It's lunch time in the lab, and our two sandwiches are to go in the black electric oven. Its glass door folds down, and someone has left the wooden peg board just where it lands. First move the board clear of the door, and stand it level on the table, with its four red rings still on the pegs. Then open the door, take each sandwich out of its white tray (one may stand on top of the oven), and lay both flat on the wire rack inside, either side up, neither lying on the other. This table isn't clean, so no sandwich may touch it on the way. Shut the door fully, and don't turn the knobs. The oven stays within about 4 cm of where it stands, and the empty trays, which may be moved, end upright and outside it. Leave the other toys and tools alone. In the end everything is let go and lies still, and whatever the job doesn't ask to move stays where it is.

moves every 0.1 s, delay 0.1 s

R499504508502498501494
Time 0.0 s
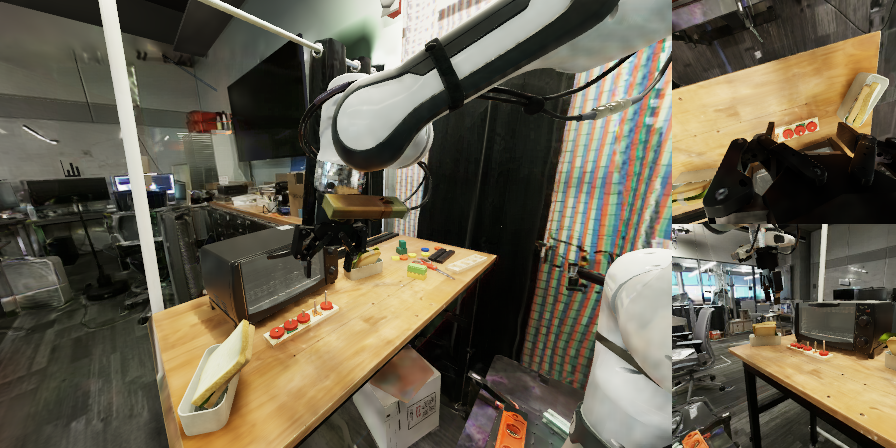C514 R494557356485599505412489454080e607467295

R498508516505497502494
R495516534510493503483
R495523549515491504487
R495531565519488505473
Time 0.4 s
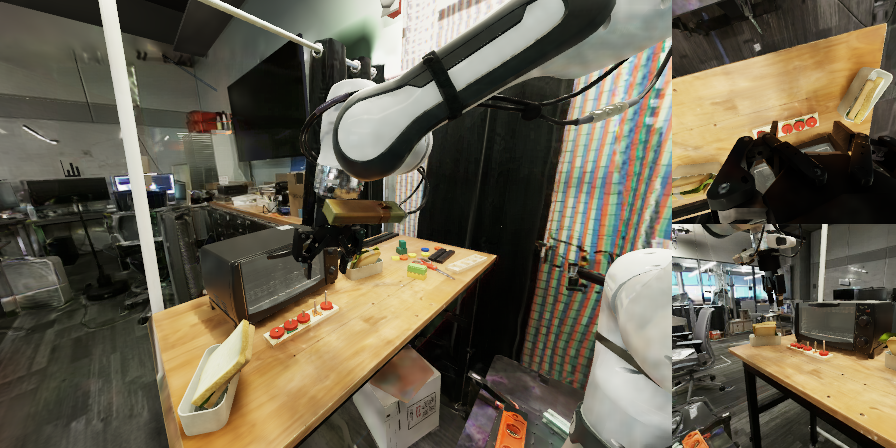C514 R492559362481597512414490450062e605467297

R494536573522486506482
R494535571521486506472
R494533564519486505480
R495524549515489504485
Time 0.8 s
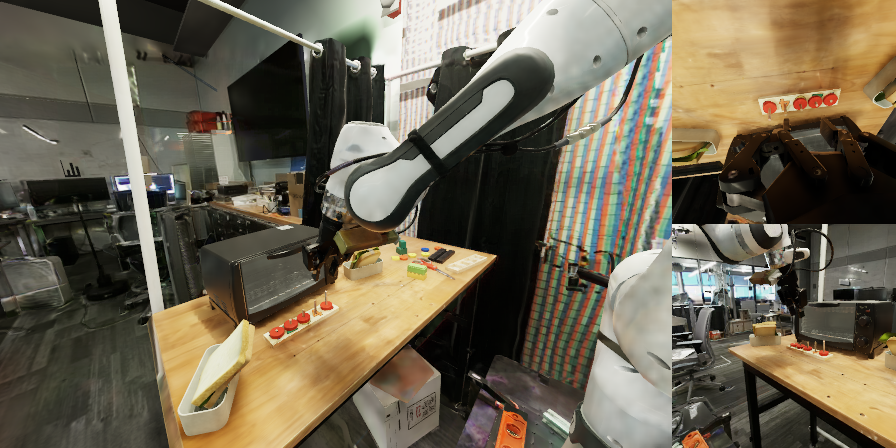C514 R490569382472591529421496438034e598466303

R496517537511491503494
R498508523507494501495
R499502513505496500500
R500498507503497500500
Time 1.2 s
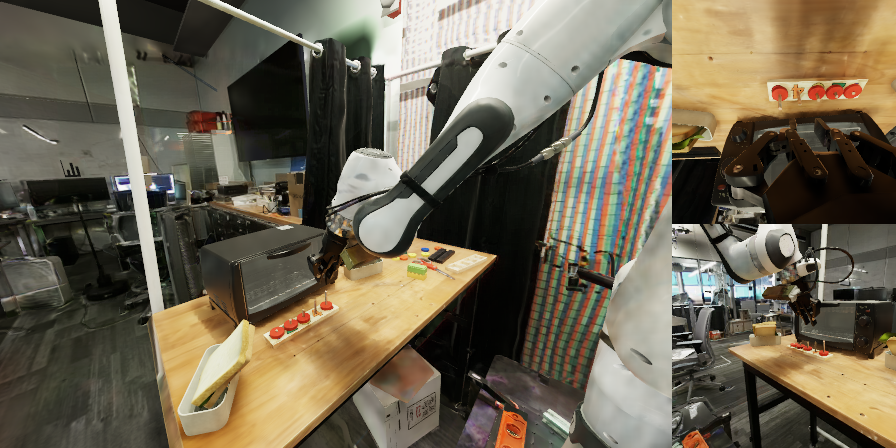C514 R489575390468588534425499434028e593466309

R500496505503498500500
R500496505502498500500
R501497505
R501497504
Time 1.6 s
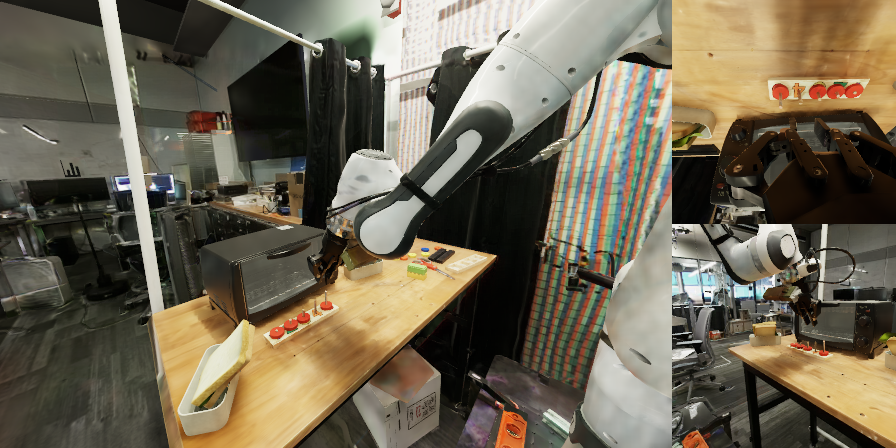C514 R488574390468588535426499433027e593466310

R501498504
R501498502
hold
hold
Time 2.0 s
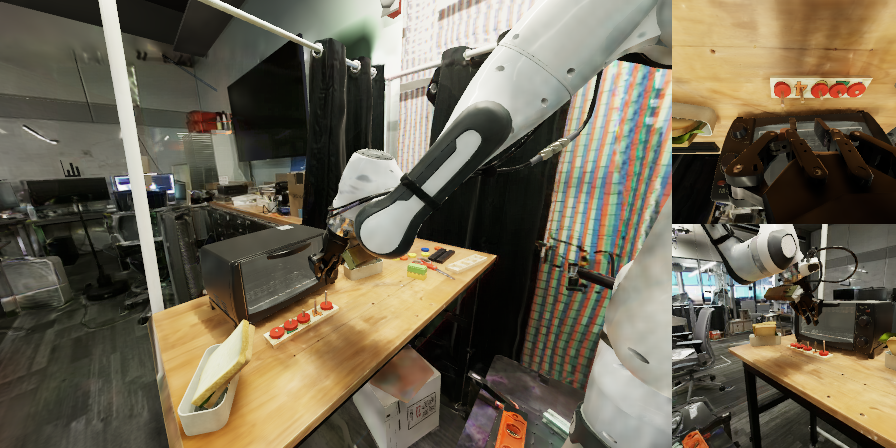C514 R489574391467588535426500432027e592466310

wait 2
R496507502498500498500
R492516504496500496500
R485531507491500492500
R478545510488500488500
R477549511488500489500
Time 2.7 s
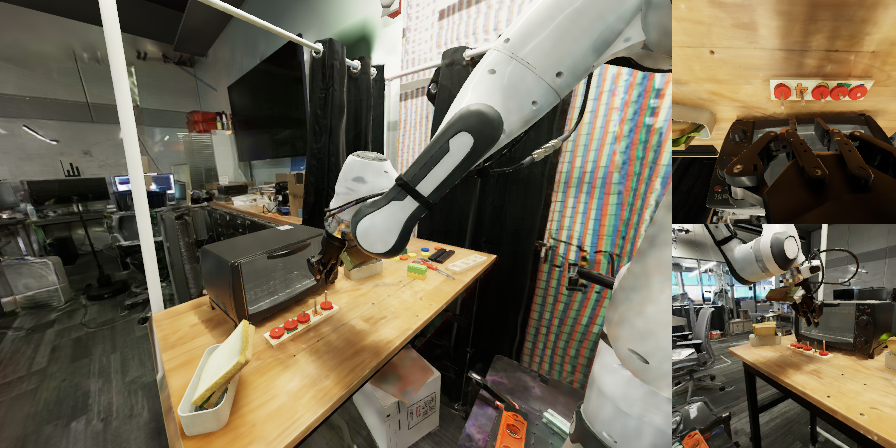C514 R487578392472591532427501432027e589467314

R477549510490500491500
R483547508492501494500
R488543505495501496500
R492537503496502498500
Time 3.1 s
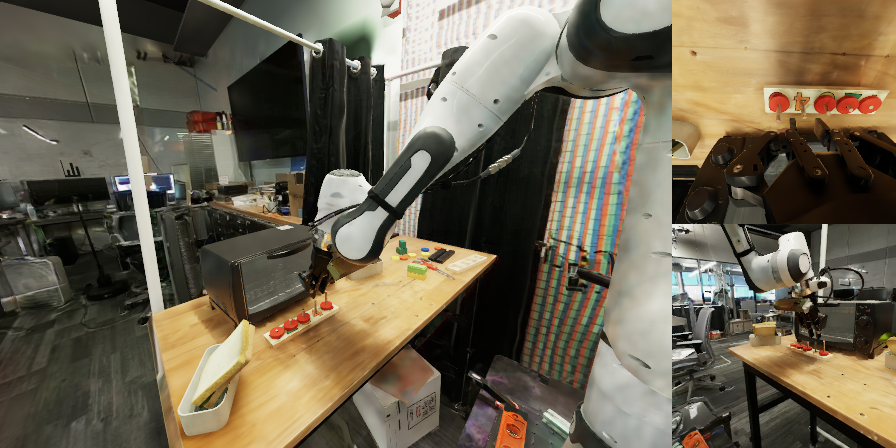C514 R483591395478594524428501431027e581470325

R493532502498502499500
R495522502498503500500
R495514501499503500500
R495508500
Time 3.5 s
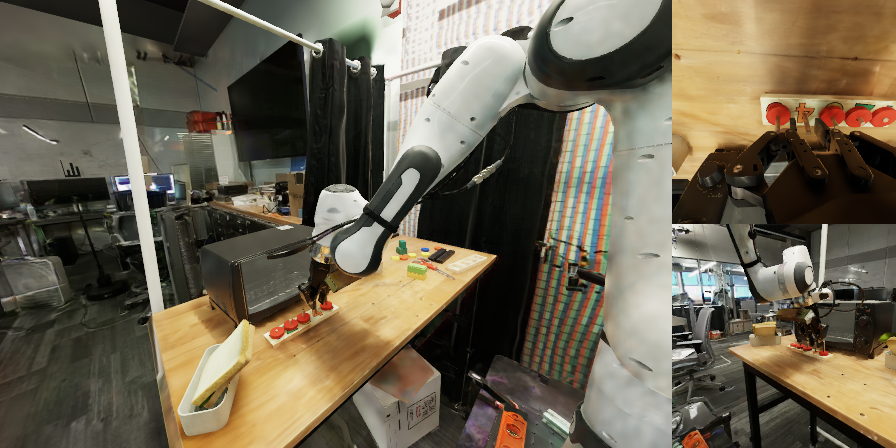C514 R482598396479595523428501431027e577472330

R496505499
R496505499499502501472
R496505498499502501472
R497505498499502501475
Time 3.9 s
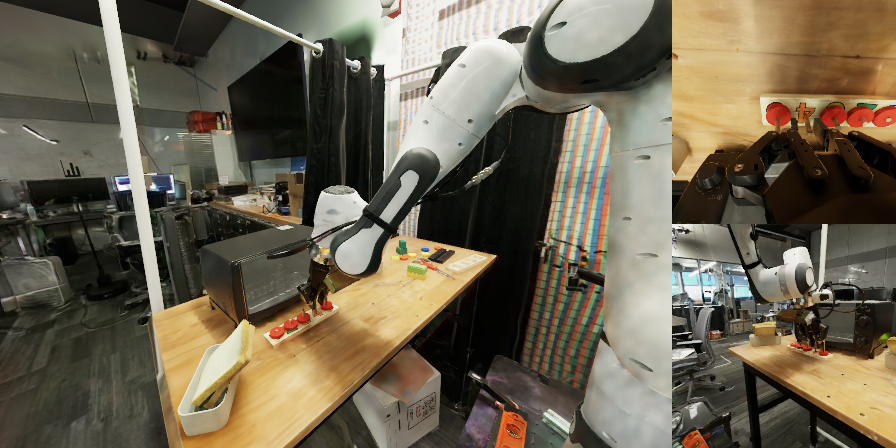C514 R482598396479595523427501431015e577473331

R497505499499501500485
R499503500499501500493
R499503499499500500493
R502495497499500500493
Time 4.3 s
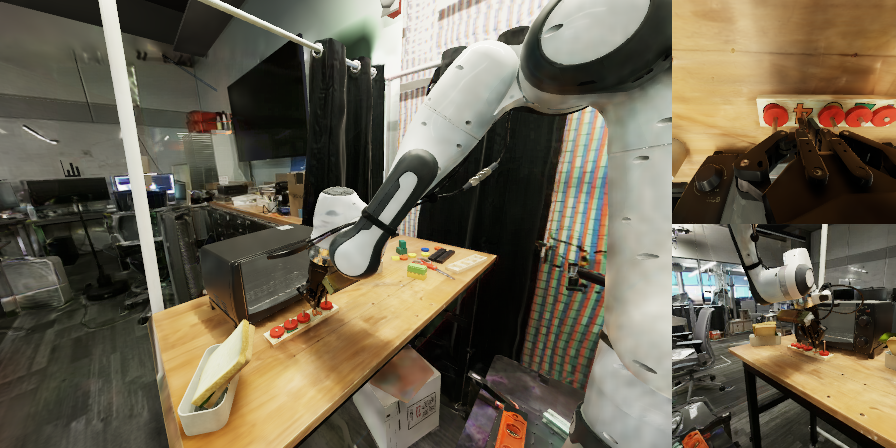C514 R481598396479595523427500432007e576473331

R505487494
R507480493
R509473491
R510474491
R511478492
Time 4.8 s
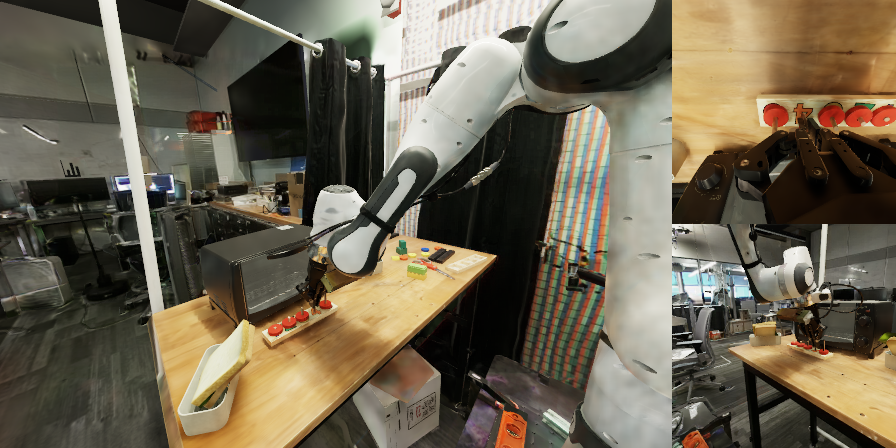C514 R480596395478595523426499433007e577472330

R512484493
R512488493
R512490493
R512491493
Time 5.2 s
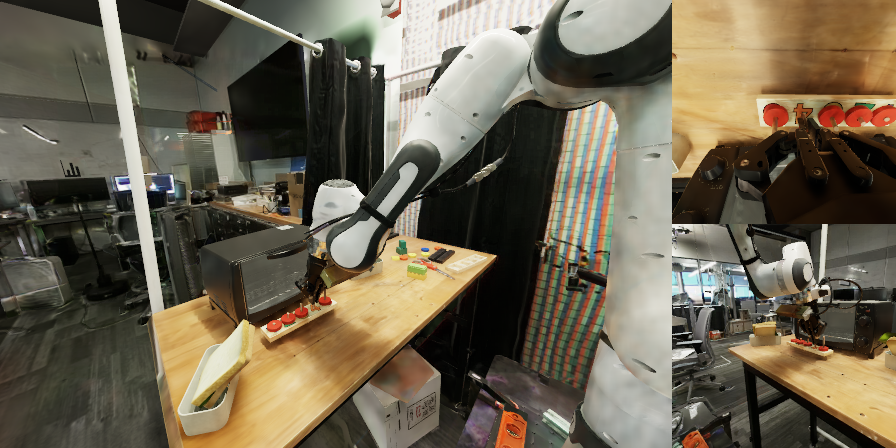C514 R481594395478595522426499433007e578471328

R511490494
R509492496
R505494498
R502498500
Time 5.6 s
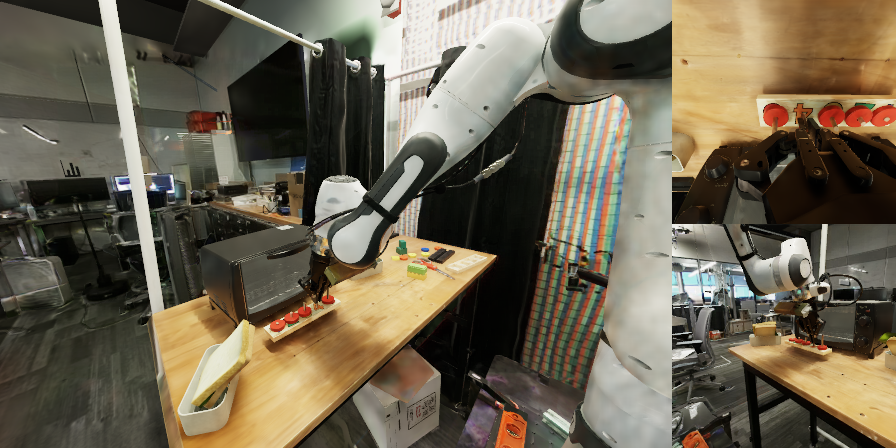C514 R484591393479595523427500432007e580470326

hold
R498502501
R497503501
R497502501
R497502501
R497502501
R497502501
R497502501
R497502501
R497501502
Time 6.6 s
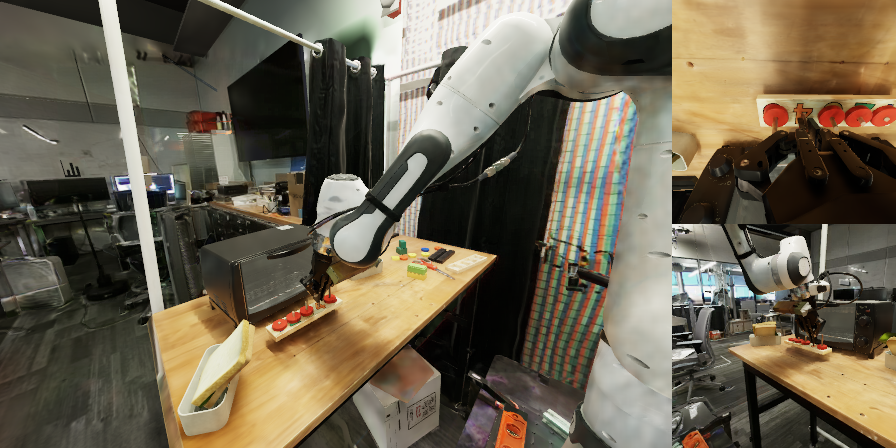C514 R484592393479595523427500432007e581470325

R497500502
R496499502
R497499502
R498500501
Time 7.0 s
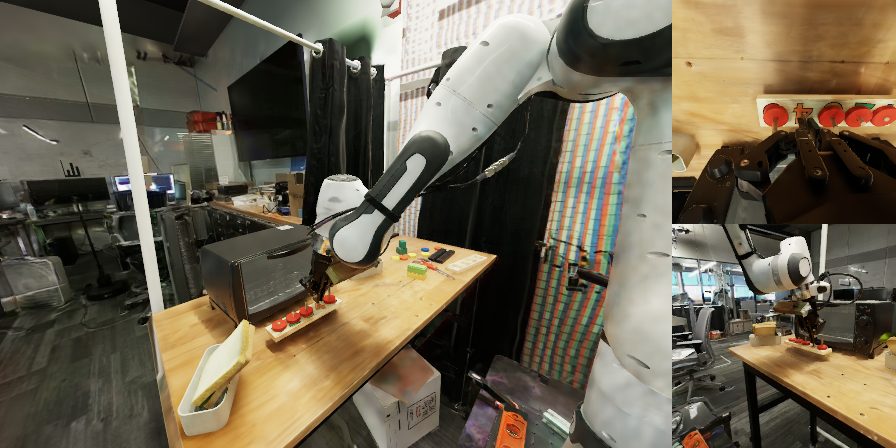C514 R483592393479595522427500432007e580470325

hold
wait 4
R510498502
R522496503
R540493505501498500493
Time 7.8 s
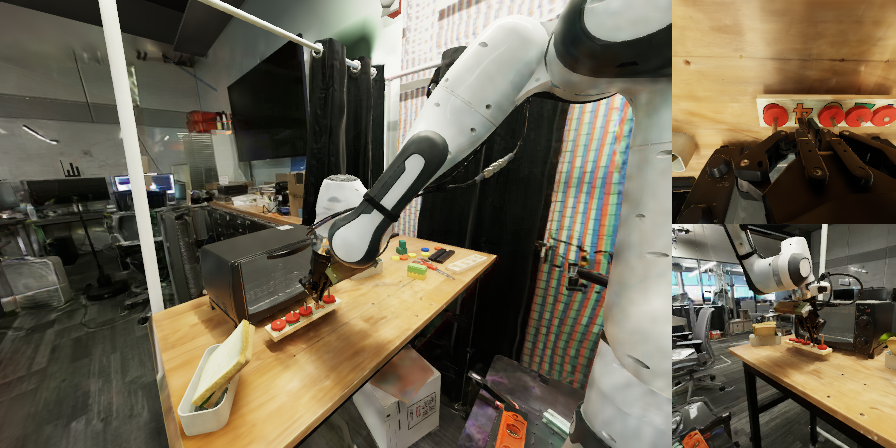C514 R485592394479595521427499432007e582470324

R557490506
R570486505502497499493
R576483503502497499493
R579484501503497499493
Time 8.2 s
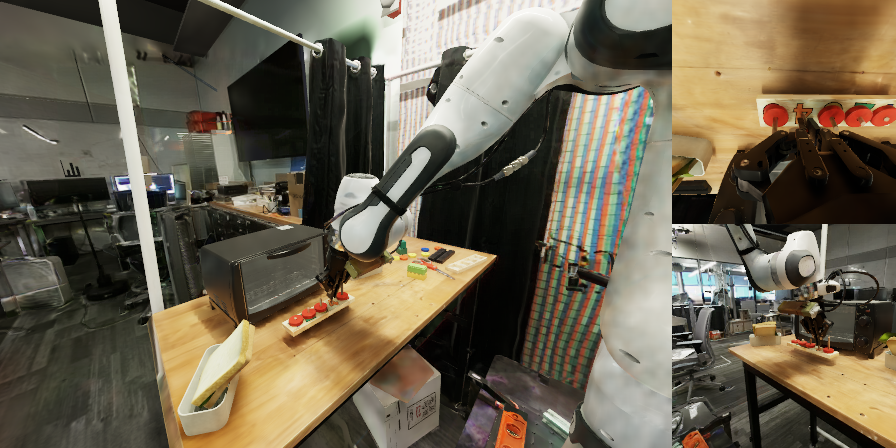C514 R498591398478595520428499430007e586468320

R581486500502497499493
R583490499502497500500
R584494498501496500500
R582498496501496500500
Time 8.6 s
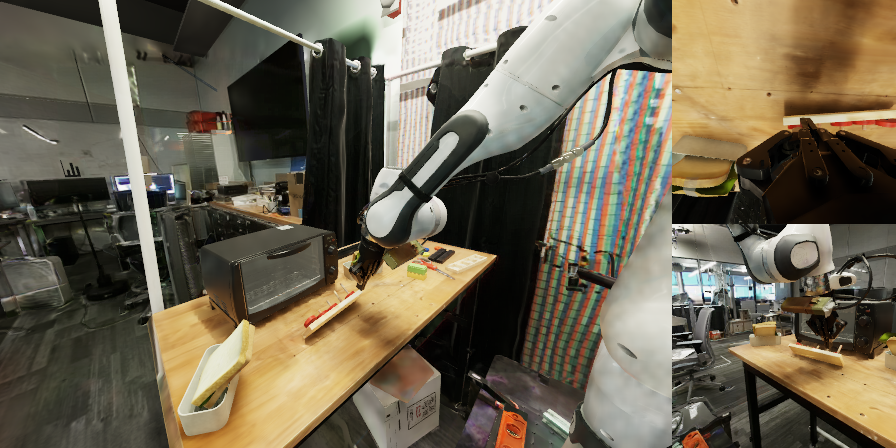C514 R520588402478595522430500429000e595466312

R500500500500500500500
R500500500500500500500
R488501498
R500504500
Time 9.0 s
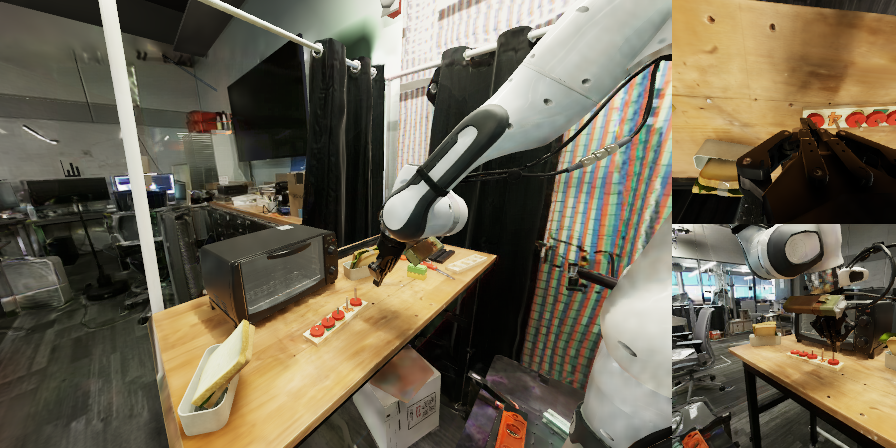C514 R525587403477595522431501427000e599466309

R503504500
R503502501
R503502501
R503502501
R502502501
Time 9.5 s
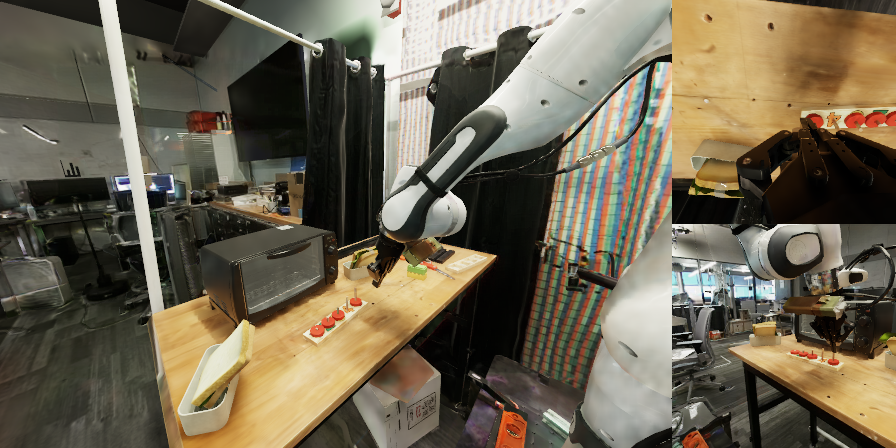C514 R526588403477595522431501428000e598466310

R502502500
hold
hold
hold
